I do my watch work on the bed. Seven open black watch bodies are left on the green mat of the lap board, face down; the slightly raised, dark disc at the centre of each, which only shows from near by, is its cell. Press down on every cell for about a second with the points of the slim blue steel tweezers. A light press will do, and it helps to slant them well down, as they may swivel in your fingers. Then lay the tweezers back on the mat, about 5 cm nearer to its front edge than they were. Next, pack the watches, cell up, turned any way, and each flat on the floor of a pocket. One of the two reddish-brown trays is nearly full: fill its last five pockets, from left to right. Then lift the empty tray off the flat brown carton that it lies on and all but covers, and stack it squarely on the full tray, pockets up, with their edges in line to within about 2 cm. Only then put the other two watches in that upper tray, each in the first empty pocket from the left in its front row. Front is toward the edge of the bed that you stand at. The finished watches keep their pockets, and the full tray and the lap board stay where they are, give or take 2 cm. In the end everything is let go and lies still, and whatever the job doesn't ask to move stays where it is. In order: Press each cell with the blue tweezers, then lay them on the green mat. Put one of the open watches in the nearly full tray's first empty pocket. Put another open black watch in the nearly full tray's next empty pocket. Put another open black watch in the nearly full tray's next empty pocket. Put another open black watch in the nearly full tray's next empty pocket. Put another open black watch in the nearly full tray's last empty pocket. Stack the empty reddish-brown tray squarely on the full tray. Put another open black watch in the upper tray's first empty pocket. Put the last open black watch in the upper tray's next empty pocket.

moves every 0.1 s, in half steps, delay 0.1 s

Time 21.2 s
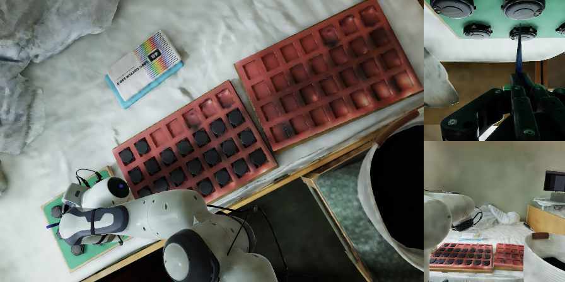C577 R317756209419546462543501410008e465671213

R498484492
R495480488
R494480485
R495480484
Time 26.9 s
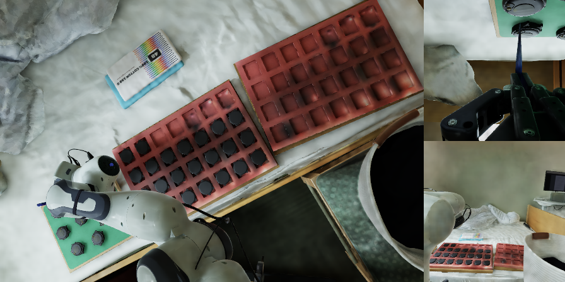C577 R307755226418544465540502408008e452670206

R508494507
R509496505
R508496502
R507496499
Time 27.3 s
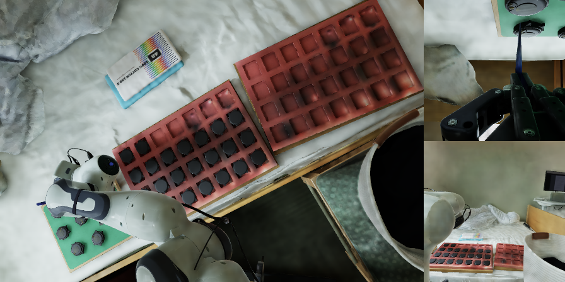C577 R307755227417544465540502408008e452670206

R507494499
R507494499
R505494498
R505496498
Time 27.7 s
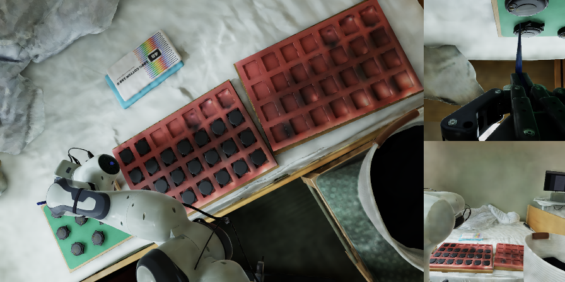C577 R307754228417544465539501408008e452670206

R505498496
R504500493
R503500495
hold
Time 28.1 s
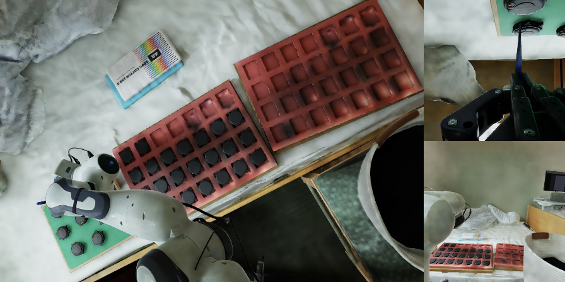C577 R308754227418545464540500408008e453669206

hold
hold
hold
hold
